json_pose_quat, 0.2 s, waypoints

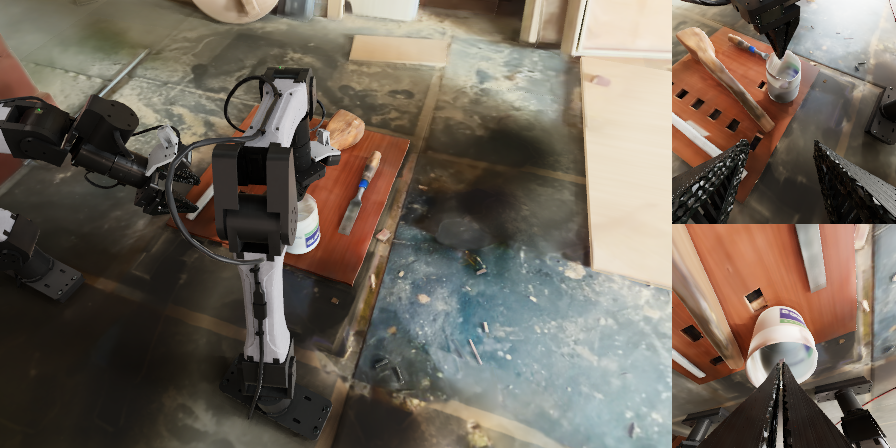R 336 -174 155, -9 -2 -100, -32 -95 5, 4. L 216 -15 207, 40 -59 -70, -82 -57 0, 70. Camera -117 -481 776, 54 27 -80, 43 -90 -1
{"right": {"position": [0.336, -0.174, 0.155], "rotation": [0.016, 0.986, -0.163, -0.043], "gripper": 0.004}, "left": {"position": [0.216, -0.015, 0.207], "rotation": [0.180, 0.817, -0.430, 0.340], "gripper": 0.070}}

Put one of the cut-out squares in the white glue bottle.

{"right": {"position": [0.326, -0.169, 0.187], "rotation": [0.004, 0.988, -0.155, -0.008], "gripper": 0.000}}
